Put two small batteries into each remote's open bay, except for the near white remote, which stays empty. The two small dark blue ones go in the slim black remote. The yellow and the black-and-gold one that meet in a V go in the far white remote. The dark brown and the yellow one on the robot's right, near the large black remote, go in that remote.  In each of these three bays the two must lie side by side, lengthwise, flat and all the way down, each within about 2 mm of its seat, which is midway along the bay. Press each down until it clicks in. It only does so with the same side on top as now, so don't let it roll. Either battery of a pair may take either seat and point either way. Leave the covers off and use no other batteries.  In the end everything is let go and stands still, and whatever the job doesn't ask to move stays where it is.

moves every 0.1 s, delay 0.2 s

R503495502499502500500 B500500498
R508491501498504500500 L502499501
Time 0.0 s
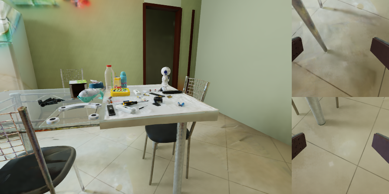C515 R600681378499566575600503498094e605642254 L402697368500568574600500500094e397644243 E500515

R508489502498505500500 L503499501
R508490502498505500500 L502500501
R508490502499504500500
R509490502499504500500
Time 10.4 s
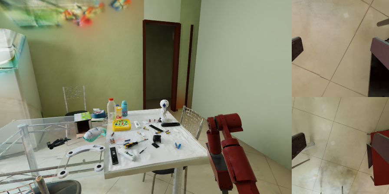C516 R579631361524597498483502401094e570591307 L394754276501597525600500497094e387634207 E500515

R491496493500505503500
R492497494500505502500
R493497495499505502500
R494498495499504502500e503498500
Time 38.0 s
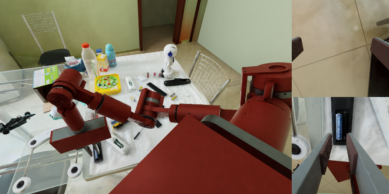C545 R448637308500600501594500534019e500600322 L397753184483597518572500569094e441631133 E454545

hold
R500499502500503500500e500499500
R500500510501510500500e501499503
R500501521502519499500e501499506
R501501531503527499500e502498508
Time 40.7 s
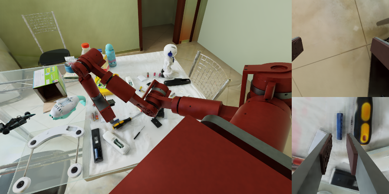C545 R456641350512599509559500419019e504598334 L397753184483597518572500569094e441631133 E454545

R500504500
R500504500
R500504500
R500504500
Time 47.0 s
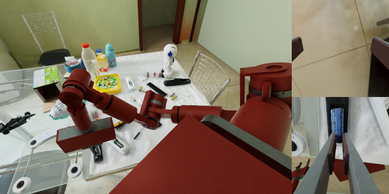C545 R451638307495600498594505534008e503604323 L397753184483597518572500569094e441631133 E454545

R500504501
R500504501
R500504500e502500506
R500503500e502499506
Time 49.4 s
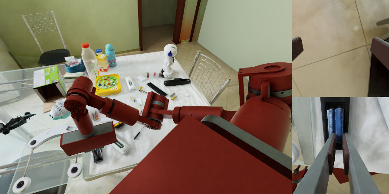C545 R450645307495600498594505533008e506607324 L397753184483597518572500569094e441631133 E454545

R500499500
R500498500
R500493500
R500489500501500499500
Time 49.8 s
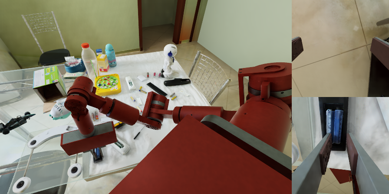C545 R450645308495600498594505533019e506607325 L397753184483597518572500569094e441631133 E454545

R500486500501500498500
R499485501501500498500
R499485501501500498500
R499486501500500498500
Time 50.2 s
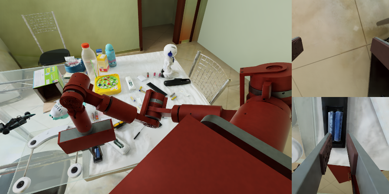C545 R450641308497600500594503533019e504604325 L397753184483597518572500569094e441631133 E454545

R499492500
R500497499
R500499500
hold
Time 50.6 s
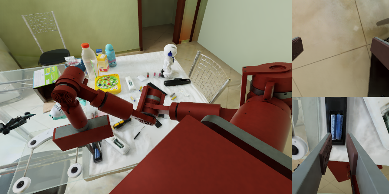C545 R450637309499600500594501533019e501600325 L397753184483597518572500569094e441631133 E454545

hold
R502498505500499500500
R503497511501498500500
R504497514501497501500
R504498512
R504499512501499500500
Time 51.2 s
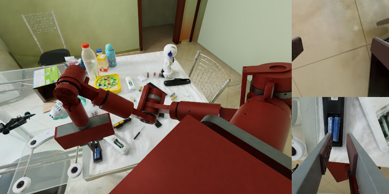C545 R451636311499600501594501535019e502600326 L397753184483597518572500569094e441631133 E454545

R504498513501498500500
R504498513
R504498513500499500500
R504498513500498500500
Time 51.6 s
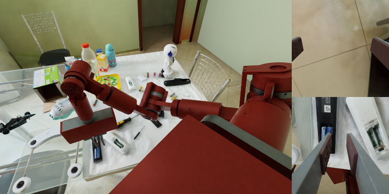C545 R453636316498600502593501538019e504601330 L397753184483597518572500569094e441631133 E454545

R504498513
R503498511501499500500
R504499511
R505500512500498501500
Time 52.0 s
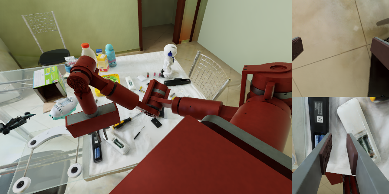C545 R455635321499600502592501540019e506601334 L397753184483597518572500569094e441631133 E454545

R505500513
R505500514501499500500
R505499514
R505499513500498500500e504503503
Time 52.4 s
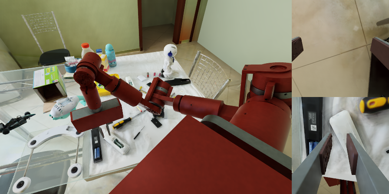C545 R457635327498600503591501542019e508601338 L397753184483597518572500569094e441631133 E454545

R504500510e503503500
R504500509
R505499512501499500500
R506499513501498500500
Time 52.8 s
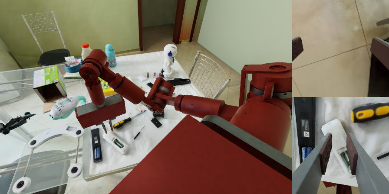C545 R459635331498600503590501544019e510602340 L397753184483597518572500569094e441631133 E454545

R506500513
R506500513500498501500
R506499513
R504499510e503502500
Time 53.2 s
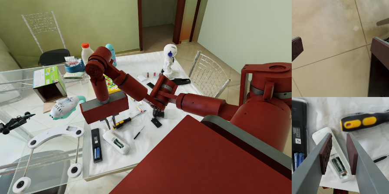C545 R461635337497600504589500546019e512602343 L397753184483597518572500569094e441631133 E454545

R504499509501499500500e502503499
R506500511
R506500511500498500500
R507500512
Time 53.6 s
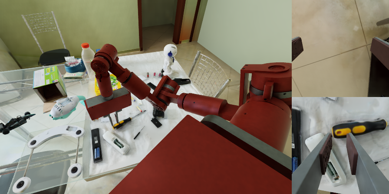C545 R463635342497600505588501548019e515603344 L397753184483597518572500569094e441631133 E454545

R507499513501499500500
R507499513501498500500
R505500509
R505500509500499501500
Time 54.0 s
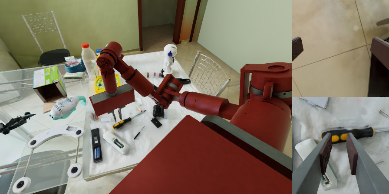C545 R467635347497600506587500550019e518604347 L397753184483597518572500569094e441631133 E454545

R507499511e506504502
R508499512501499500500e505503501
R508500511501498500500
R508500511
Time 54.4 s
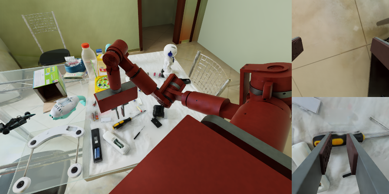C545 R469635351496600506585501552019e521604349 L397753184483597518572500569094e441631133 E454545

R508499512500499500500
R505499509
R506500508500499500500
R508500510500498501500
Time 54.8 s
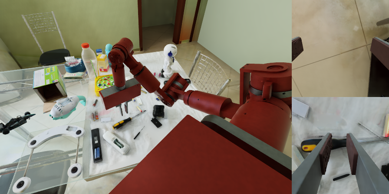C545 R473635356496600507584500554019e524605352 L397753184483597518572500569094e441631133 E454545

R509499511
R509499511501499500500
R509500511
R509500511500498500500
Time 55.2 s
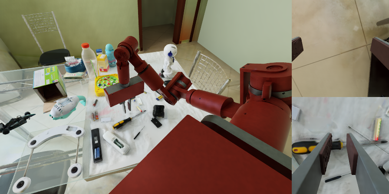C545 R476635360495600507583500556019e527605354 L397753184483597518572500569094e441631133 E454545

R506499508
R507499508501499500500
R509500509
R510500510500499501500
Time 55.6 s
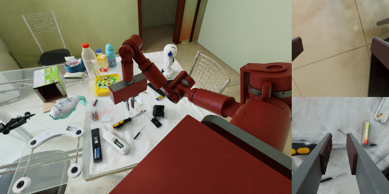C545 R480635364495600507582500558019e531605357 L397753184483597518572500569094e441631133 E454545

R510499511500498501500
R510499511e507502502
R510500510500499500500e507502501
R507500508
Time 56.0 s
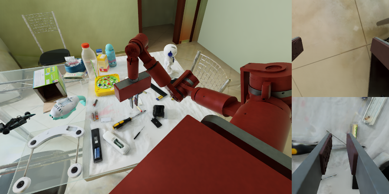C545 R484635367495600508581500559019e535606359 L397753184483597518572500569094e441631133 E454545

R508499508501499500500
R510499509501498501500
R510500509
R510500509500499500500
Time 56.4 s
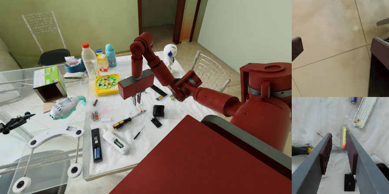C545 R488635371494599508579500561019e538606360 L397753184483597518572500569094e441631133 E454545

R511499510500498500500
R511499510
R509499508501499500500
R509500508
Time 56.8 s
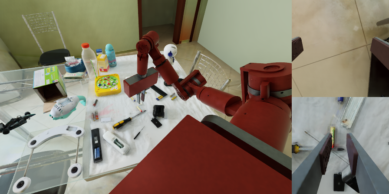C545 R493635375494599508578500563019e543607362 L397753184483597518572500569094e441631133 E454545

R510500509500498501500
R511499509
R511499509501499500500
R511499509
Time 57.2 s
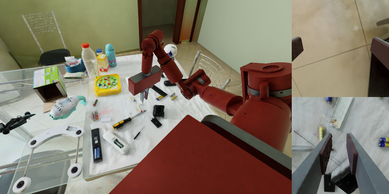C545 R497635379493599509576500565019e548607363 L397753184483597518572500569094e441631133 E454545

R511500509500498500500
R510500508
R510499508500499501500
R511499508
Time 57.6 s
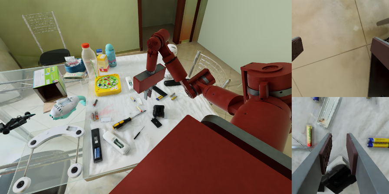C545 R502635382493599509575499567019e553607365 L397753184483597518572500569094e441631133 E454545

R511500508501499500500
R509499507
R508499506500499500500
R508499506
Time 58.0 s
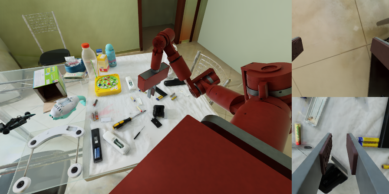C545 R506635385492599510574499568019e558606366 L397753184483597518572500569094e441631133 E454545

R507499506500499501500
R506500505
R506500504
R505499504501499500500
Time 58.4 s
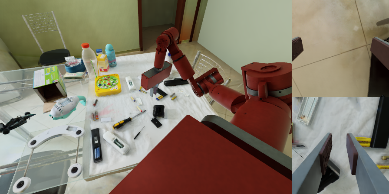C545 R510635388491599510573500569019e561606366 L397753184483597518572500569094e441631133 E454545

R504499504
R504500503
R504500503500499500500
R504499503
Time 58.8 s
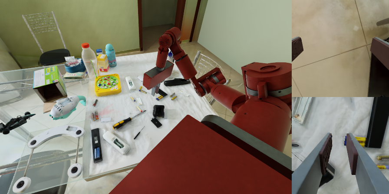C545 R512635389491599510572499569019e563606367 L397753184483597518572500569094e441631133 E454545

R504499503500499500500
R503499503
R503499503500499501500
R504499502
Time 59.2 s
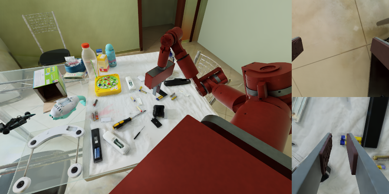C545 R513635390491599510571499571019e565606367 L397753184483597518572500569094e441631133 E454545

R504500502
R504500503500499500500
R504499503
R503499502501499500500
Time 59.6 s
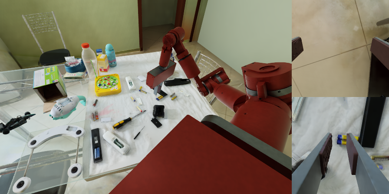C545 R515635391490599510570500571019e567606367 L397753184483597518572500569094e441631133 E454545

hold
hold
hold
hold
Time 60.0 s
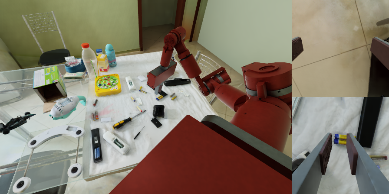C545 R516635392490599511569499572019e568606367 L397753184483597518572500569094e441631133 E454545

B506501500
B511502500
B515503500
B518504500
B518504499
B518503499
B518503500
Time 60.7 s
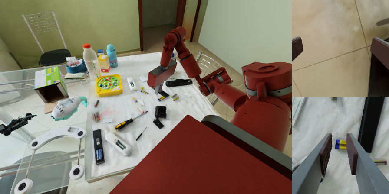C545 R517633389490599511569499572019e570603364 L399751181483597518572500570094e443629130 E454545

B518503500
B518503500
B518503500
B518503499
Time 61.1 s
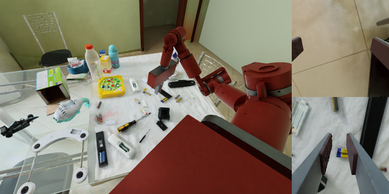C544 R514631399490599510568499573019e567601374 L397749190483597518571500570094e442627139 E454545

B518503499
B518504500
B518504500
B518504500
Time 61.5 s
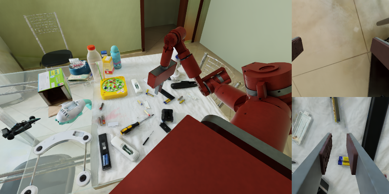C545 R516632393490599511569499572019e568603368 L397750185483597518572500570094e441628134 E454545

B518503500
B513502500
B508501500
hold
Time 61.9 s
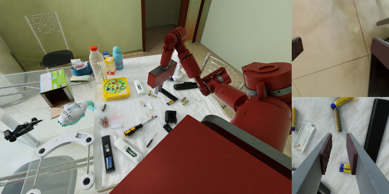C544 R519635389490599510568499573019e571605365 L402753179483597518571500571094e448631129 E454545

hold
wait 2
R500504501500498500500
R499508501499496500500
R499509500499497500500
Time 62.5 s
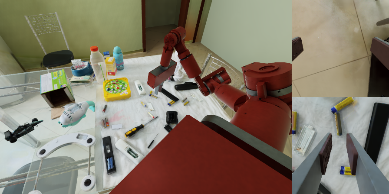C545 R516634393490599511569499572019e568604367 L396752185483597518572500569094e440629134 E454545

R499508500500497500500
R500507501500496500500
R500506501500497500500
R499505501500498500500
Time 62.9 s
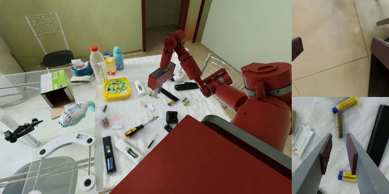C545 R515637393489599510565500576019e569605366 L396752185483597518572500569094e440629134 E454545

R499505500500498500500
R500505500500498500500
R500504501500498500500
R499504501500498500500
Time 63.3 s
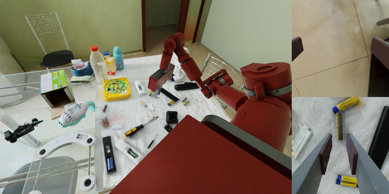C545 R515640393488599509562500578019e570606366 L396752185483597518572500569094e440629134 E454545

R499504500500498500500
R500503500
R500503500
R500504500
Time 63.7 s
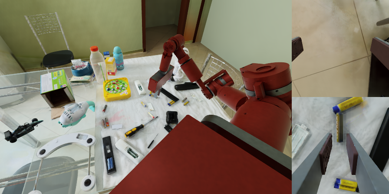C545 R514642394488599509560500580019e571607365 L396752185483597518572500569094e440629134 E454545

R500504501
R501504500
R501504500
R500504500
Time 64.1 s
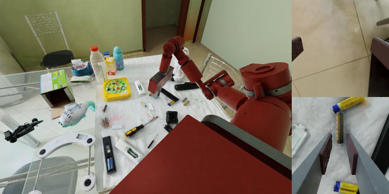C545 R514644393488599509560500580019e572607365 L396752185483597518572500569094e440629134 E454545

hold
hold
hold
hold
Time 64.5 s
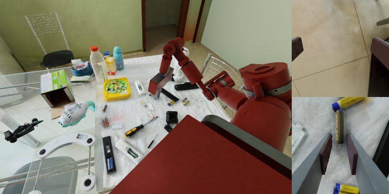C545 R515645393488599508559500580019e572608364 L396752185483597518572500569094e440629134 E454545

R500499500500499500481
R500499501500499500481
R500500500500500500493
R500500500500500500493
R500499500500500500493
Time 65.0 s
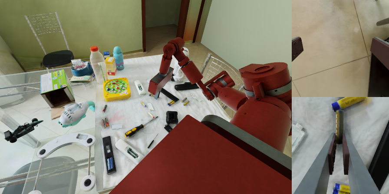C545 R515645393488599508559500581008e572608364 L396752185483597518572500569094e440629134 E454545

R500493500498500498493
R501488500497500495493
R500491500498500497493
R499491500498500498493
R500487500497500496493
R500485500497500495493
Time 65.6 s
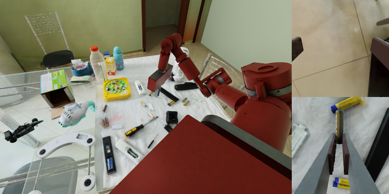C545 R515641394492600505559500580008e568605367 L396752185483597518572500569094e440629134 E454545

R500486500497500495493
R499490501498500497493
R499496500
hold
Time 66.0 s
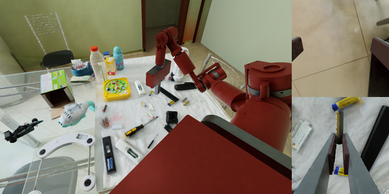C545 R515637394499600501559500580008e563600370 L396752185483597518572500569094e440629134 E454545

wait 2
R496498504501503501493e497499500
R485494513501509504493e487498499
R474491522501517506493e475495499
R466489527500522507493e466492498
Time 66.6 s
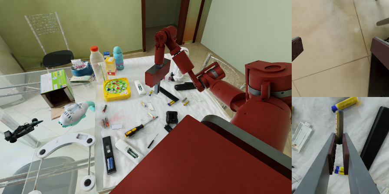C545 R515636394500600500561500580008e561600370 L396752185483597518572500569094e440629134 E454545

R464490526498524506493e460489496
R465494520496524504493e459487494
R469498513495521502493e461485493
R473501505495516500493e466486492
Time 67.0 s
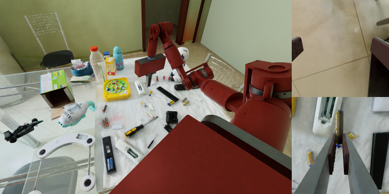C545 R500632406491600501585507553008e546596369 L396752185483597518572500569094e440629134 E454545

R480502501496511499493e474489493
R488501499498506499493e485493495
R495500499e495498498
hold
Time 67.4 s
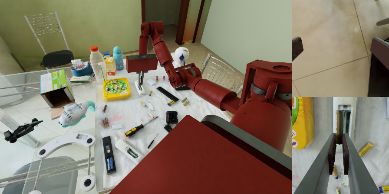C545 R490632409490599497594510532008e533591367 L396752185483597518572500569094e440629134 E454545

hold
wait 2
R500502500
R501504501
R501503501
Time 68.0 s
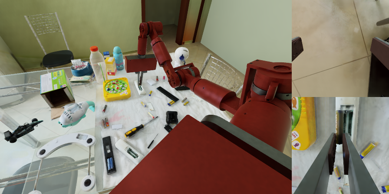C545 R489632409490599497594510531008e532590366 L396752185483597518572500569094e440629134 E454545

R501504501
R501504501500499500493
R501503500
R501503500
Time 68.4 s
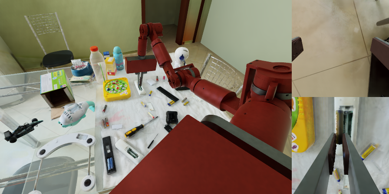C545 R489634409490599497594510531008e532591366 L396752185483597518572500569094e440629134 E454545

R501504501
R500504501
R501504500
R501504500500499501493
